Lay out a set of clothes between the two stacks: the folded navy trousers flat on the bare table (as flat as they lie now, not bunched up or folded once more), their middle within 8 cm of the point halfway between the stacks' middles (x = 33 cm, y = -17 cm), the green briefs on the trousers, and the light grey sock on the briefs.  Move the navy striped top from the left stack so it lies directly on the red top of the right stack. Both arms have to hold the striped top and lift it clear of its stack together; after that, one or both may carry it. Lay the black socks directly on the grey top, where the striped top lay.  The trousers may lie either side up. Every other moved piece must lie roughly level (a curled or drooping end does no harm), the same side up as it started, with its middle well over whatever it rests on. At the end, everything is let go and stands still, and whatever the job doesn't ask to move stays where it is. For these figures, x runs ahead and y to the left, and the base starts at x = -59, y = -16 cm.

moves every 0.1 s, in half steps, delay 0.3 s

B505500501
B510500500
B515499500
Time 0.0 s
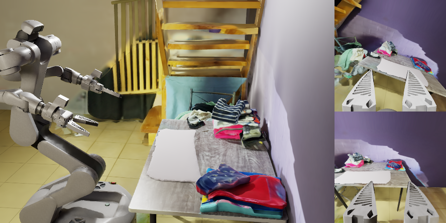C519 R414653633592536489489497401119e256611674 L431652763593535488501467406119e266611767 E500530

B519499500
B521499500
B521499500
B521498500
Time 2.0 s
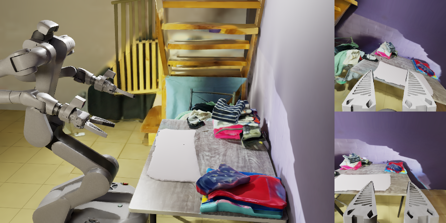C519 R436653630592536489489497401119e277611671 L452652760593535488501467406119e287611764 E500530

B521497500
B521497500
B521496501
B522496500
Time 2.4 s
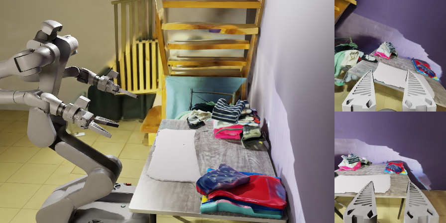C519 R441653630592536489489497401119e282611670 L457652760593535488501467406119e292611763 E500530

B522496500
B522496500
B522497500
B522497500
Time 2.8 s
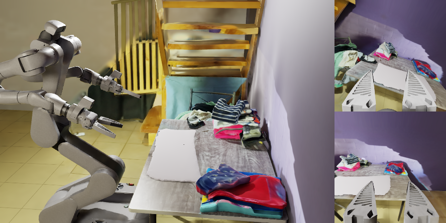C519 R445653629592536489489497401119e287611670 L461652759593535488501467406119e297611763 E500530

B521497500
B521497500
B521496500
B521496500
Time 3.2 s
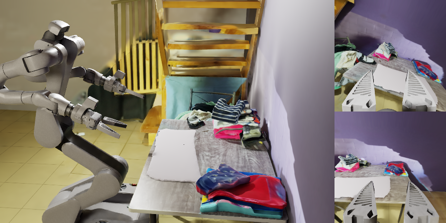C519 R450653628592536489489497401119e292611669 L466652758593535488501467406119e302611762 E500530

B522496500
B522496500
B522497500
B522497500
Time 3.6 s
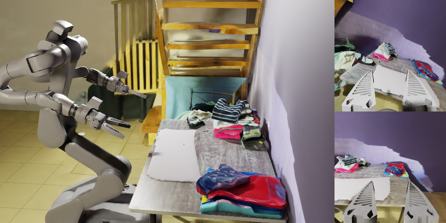C519 R455653627592536489489497401119e296611668 L471652757593535488501467406119e307611761 E500530

B522497500
B522497500
B521496500
B521496500
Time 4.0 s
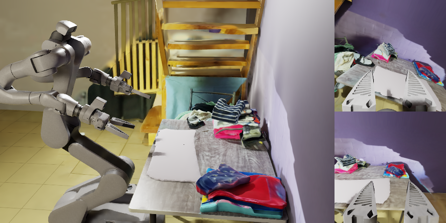C519 R460653626592536489489497401119e301611667 L476652756593535488501467406119e312611760 E500530

B521496500
B521496500
B522497500
B522497500
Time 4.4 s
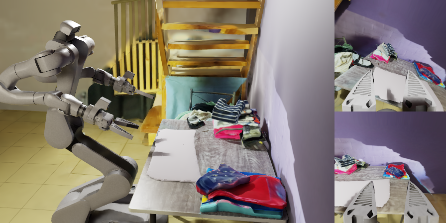C519 R465653625592536489489497401119e306611666 L481652755593535488501467406119e317611759 E500530

B522497500
B522497500
B522496500
B521496500
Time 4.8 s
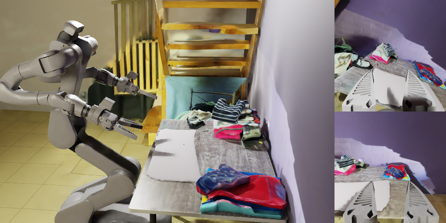C519 R470653625592536489489497401119e311611665 L486652755593535488501467406119e322611758 E500530

B521496500
B521496500
B521497500
B522497500
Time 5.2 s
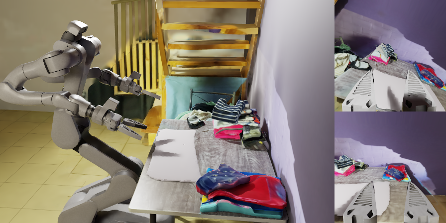C519 R475653624592536489489497401119e316611665 L491652754593535488501467406119e327611758 E500530

B522497500
B522496500
B522496500
B522496500
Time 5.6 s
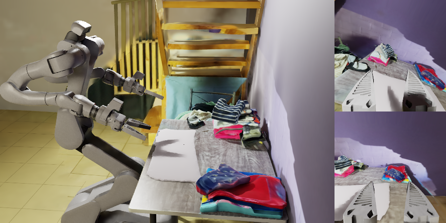C519 R480653623592536489489497401119e321611664 L496652753593535488501467406119e331611757 E500530

B521496500
B521497500
B521497500
B521497500
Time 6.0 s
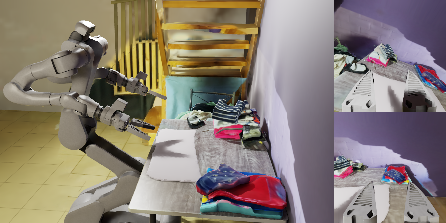C519 R485653622592536489489497401119e326611663 L501652752593535488501467406119e336611756 E500530

B522497500
B522496500
B522496500
B522496500
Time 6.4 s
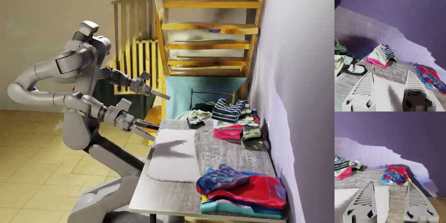C519 R489653621592536489489497401119e331611662 L506652751593535488501467406119e341611755 E500530

B522496500
B521497500
B521497500
B521497500
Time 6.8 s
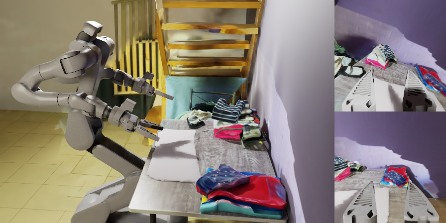C519 R494653620592536489489497401119e336611661 L511652750593535488501467406119e346611754 E500530

B517497500
B512497500
B507497500
hold
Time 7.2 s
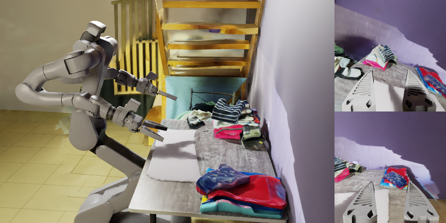C519 R499653620592536489489497401119e340611661 L515652750593535488501467406119e351611754 E500530

hold
hold
hold
R512514482500490504500
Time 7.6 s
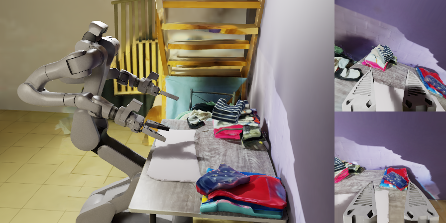C519 R501653619592536489489497401119e343613659 L517652749593535488501467406119e353611753 E500530

R524530463501480510500
R535536455499476512500
R541534457499474510500
R536524465501478506500
R536526461501478508500
R535534455499476512500
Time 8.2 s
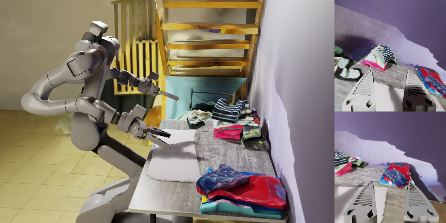C519 R505659612590543501503497400119e352627648 L517652749593535488501467406119e353611753 E500530

R533528460499480508500
R533526460499478508500
R535532454499474510500
R533526456499478508500
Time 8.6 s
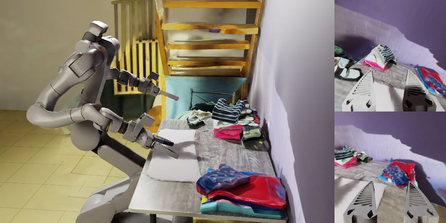C519 R511666603585550515518498402119e364637627 L517652749593535488501467406119e353611753 E500530

R533524454499480508500
R534530452499476510500
R533526458497478510500
R533522456497480508500
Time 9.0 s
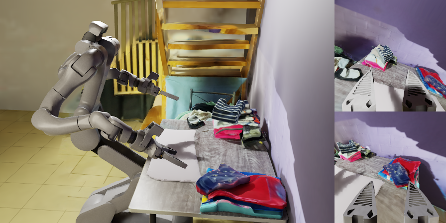C519 R517673595578555528534501406119e376637609 L517652749593535488501467406119e353611753 E500530

R529522458499480508500
R527518456497482506500
R524512463497486504500
R520508469498490502500
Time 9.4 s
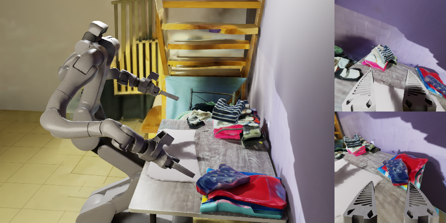C519 R522680588568561541548505412119e389634595 L517652749593535488501467406119e353611753 E500530

R517506476498492502500e532472468
R514504480498492502500e524468469
R510502481496494502500
R510500485
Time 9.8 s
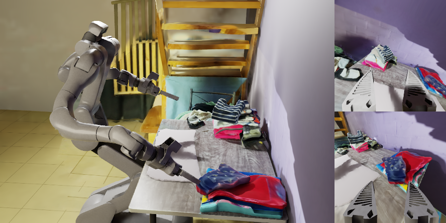C519 R526684583562563547556507417119e400630588 L517652749593535488501467406119e353611753 E500530

R509502491500496502500
R507504491500494502500e518480484
R509500489e516476482
R508500485498496500500
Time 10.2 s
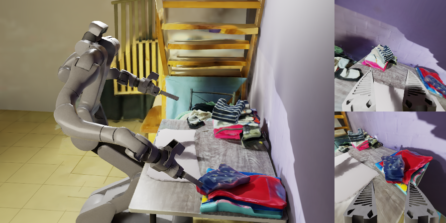C519 R527686580559565548558507419119e404626584 L517652749593535488501467406119e353611753 E500530

R503500492
R505494493
hold
hold
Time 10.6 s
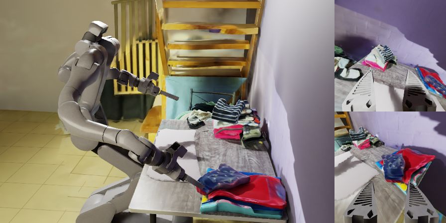C519 R528687578556566550561508421119e407624582 L517652749593535488501467406119e353611753 E500530

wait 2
R515522506501500494500
R532542512502498486500
R542544517502500486500
R545534519503500488500
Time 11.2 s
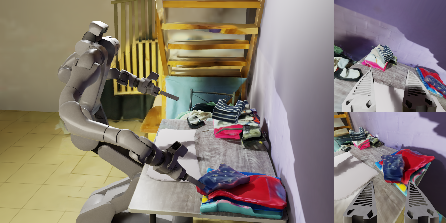C519 R529687578557565550561507421119e409624582 L517652749593535488501467406119e353611753 E500530

R536522514501500492500
R532514512e516502502
R526514513e512498499
R523508507
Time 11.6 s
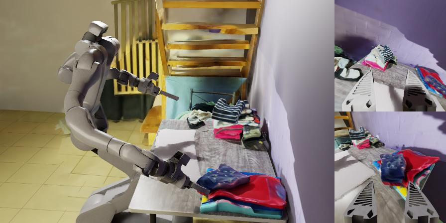C519 R535696582560560552563504422119e413630586 L517652749593535488501467406119e353611753 E500530

R519506508
R513506507
R511508505
R511508505
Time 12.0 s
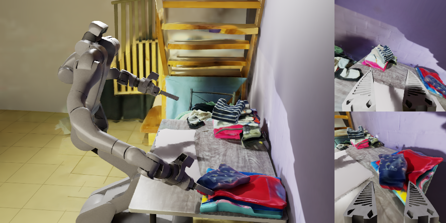C519 R539699585561560552563503422119e416631587 L517652749593535488501467406119e353611753 E500530

R511506505
R511506505
R509506505
R507508505e502496496
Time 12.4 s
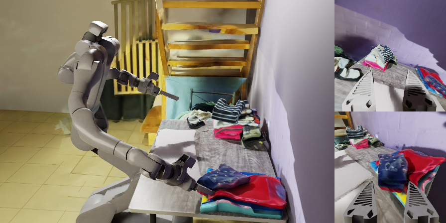C519 R541701586561560552563503422119e418632588 L517652749593535488501467406119e353611753 E500530

R504508503e499494494
R502500496500500500460
R502500496500502500460
R500502500500502500460
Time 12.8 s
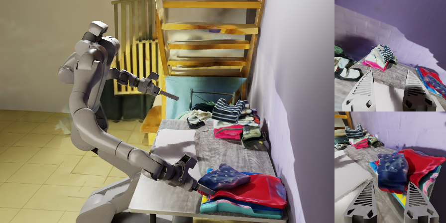C519 R543702587561559552563503422119e419632588 L517652749593535488501467406119e353611753 E500530

R500502502500500500460
R498502500500500502460
R498500500500500500460
hold
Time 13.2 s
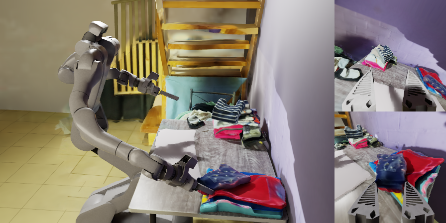C519 R543702587562559552563503422095e419631588 L517652749593535488501467406119e353611753 E500530

hold
hold
hold
R506472503
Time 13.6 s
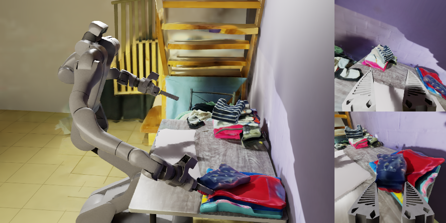C519 R543702587562559552563503422095e419631588 L517652749593535488501467406119e353611753 E500530

R513444508
R519422510
R518416514500502500490
R522412519502502498490
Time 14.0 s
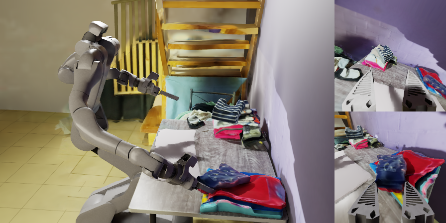C519 R544699588562559552563503422095e418630587 L517652749593535488501467406119e353611753 E500530

R521416526504502498490
R526412533505506495490
R529412541505508491490
R525426543505508491490
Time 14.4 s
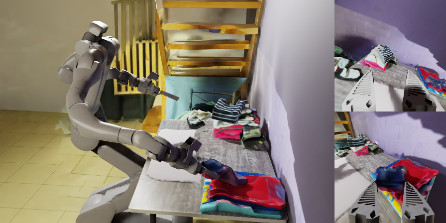C519 R548682591563558552561504421095e416625583 L517652749593535488501467406119e353611753 E500530

R521438540505506493490
R511466523
R505488507
R502496502
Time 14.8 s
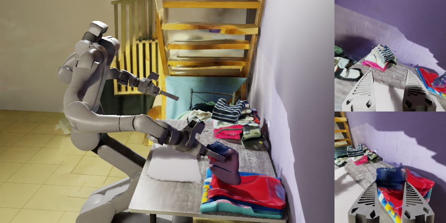C519 R554665598569553550557503418095e414624581 L517652749593535488501467406119e353611753 E500530

R502494502
R502494502
R502494500
R502496500
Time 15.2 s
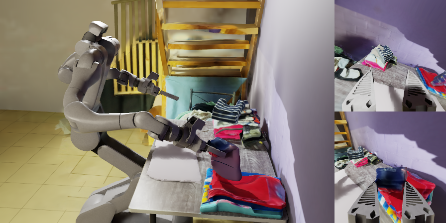C519 R555662600569552550557503418095e414624581 L517652749593535488501467406119e353611753 E500530

hold
hold
hold
hold
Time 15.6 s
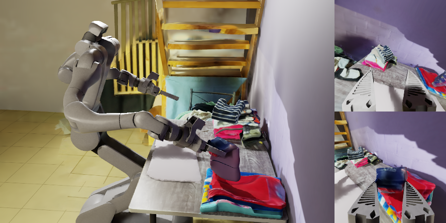C519 R555662600570552550556503418095e414624581 L517652749593535488501467406119e353611753 E500530

hold
hold
hold
B504502500
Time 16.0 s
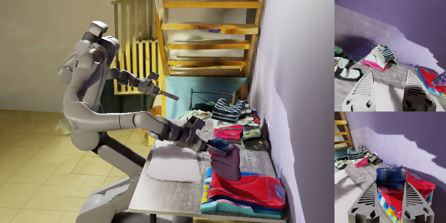C519 R555662600570552550556503418095e414624582 L517652749593535488501467406119e353611753 E500530

B506506500
B508510501
B510514500
B510517500
B511518500
B511519500
B511519500
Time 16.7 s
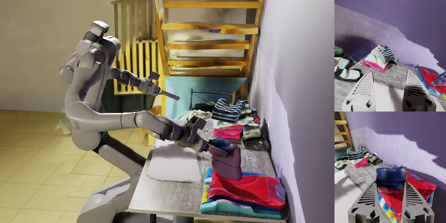C519 R556662601570552550556503418095e416624583 L519652750593535488501467406119e355611754 E500530

B511520500
B508516500
B506511500
B504507500
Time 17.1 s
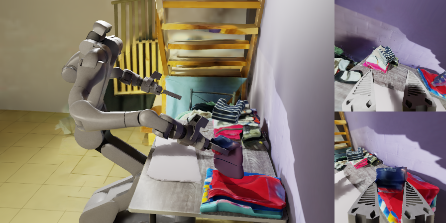C519 R559662605570552550556503418095e418624586 L522652754593535488501467406119e357611758 E500530

B502504500
hold
hold
hold
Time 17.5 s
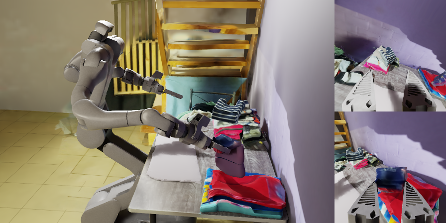C519 R561662607570552550556503418095e420624589 L523652757593535488501467406119e359611760 E500530

R519498522500506502490
R540498546498512502490
R532498547498508502490
R534494546498508502490
R542498551498512504490
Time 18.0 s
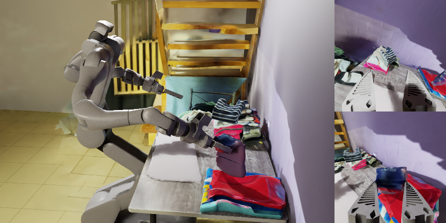C519 R564662609571552547554503416095e421624590 L523652757593535488501467406119e359611761 E500530

R547494559500512504490
R533490542500508502490
R535490542500508502490
R540500552498510502490
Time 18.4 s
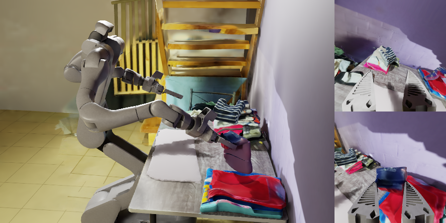C519 R572662619573554541547503412095e428628593 L523652757593535488501467406119e359611761 E500530

R548494561498512502490
R534492544500508502490
R536494546500506502490
R542502551498510502490
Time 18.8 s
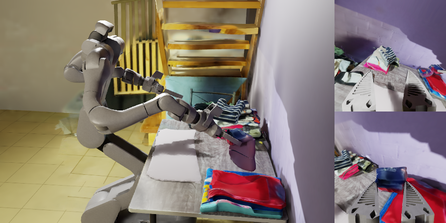C519 R580662628575556534539503408095e437632599 L523652757593535488501467406119e359611761 E500530

R547500559500512502490
R536500544500508502490
R533504542500508504490
R542508545498512504490
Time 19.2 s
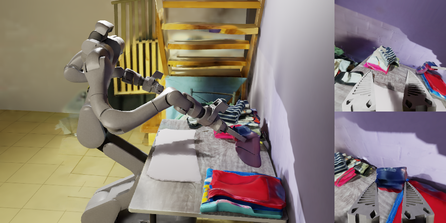C519 R587661638577557529533503406095e447636608 L523652757593535488501467406119e359611761 E500530

R548508561500512504490e552500560
R534504546500508502490e536494534
R535502540500508502490
R542510545498512502490
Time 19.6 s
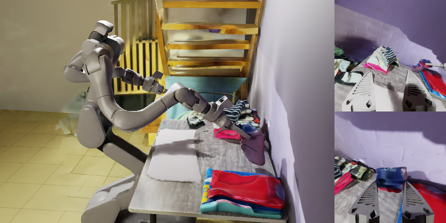C519 R595663647577559522525503403095e457638620 L523652757593535488501467406119e359611761 E500530

R546512561500512504490
R532508547500508504490
R532514547500508504490e529484537
R538524548498510504490e529482543
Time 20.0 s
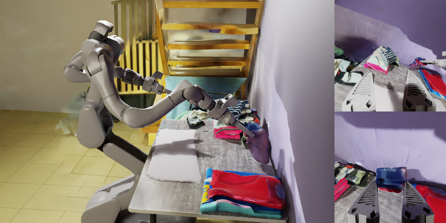C519 R603664655578561516518503402095e464637630 L523652757593535488501467406119e359611761 E500530

R544524551498512504490
R528512535500508502490
R509532525500502502490
R499562512498502504490
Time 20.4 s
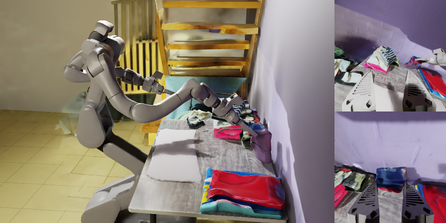C519 R610668664577563510510503401094e470634640 L523652757593535488501467406119e359611761 E500530

R493570513
R473564507499500506490
R450566506499498508490
R450560504497498508490
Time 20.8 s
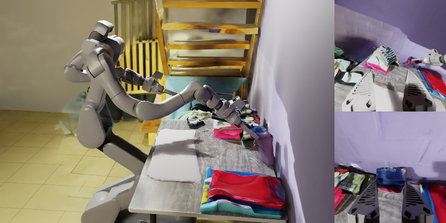C519 R613674669577564508508504400094e471633645 L523652757593535488501467406119e359611761 E500530

R440552501497498508490
R430544504499496508490
R428542503499496508490
R429546498497496508490
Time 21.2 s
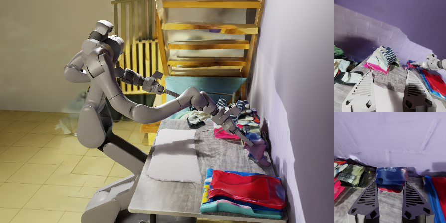C519 R606685671574567508508503400094e466638645 L523652757593535488501467406119e359611761 E500530

R427546499499496508490
R435542496499498508490
R433550496499496508490e456520469
R433550494499496506490e451520462
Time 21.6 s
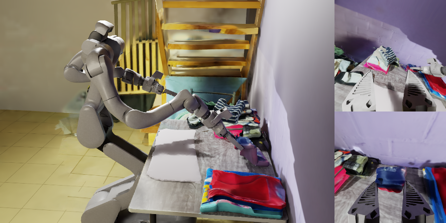C519 R594691672571570510510504401094e458643643 L523652757593535488501467406119e359611761 E500530

R448540486
R450538488497498504490
R449538494
R451538494498498504490
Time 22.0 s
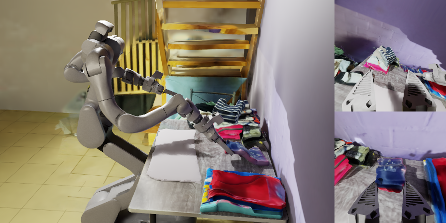C519 R582698671568572511512504401094e450647639 L523652757593535488501467406119e359611761 E500530

R467528494e477504477
R473522495e483500476
R475520491498498502490
R475520495
